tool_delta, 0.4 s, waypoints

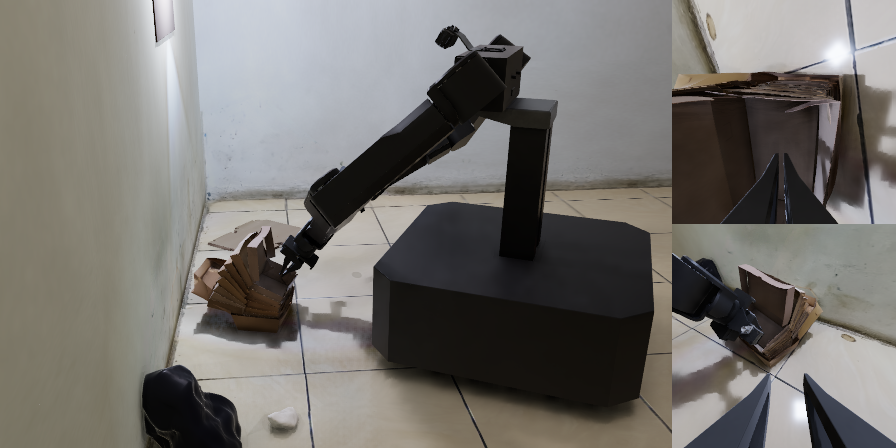R -20 669 1935, -76 33 -55, -60 -4 80, 29. L -145 781 1754, -59 79 15, 78 61 -15, 4. Camera 903, 0 34 94, 100 0 0

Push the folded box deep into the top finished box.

R501499500500500500501 L509505518497503499499
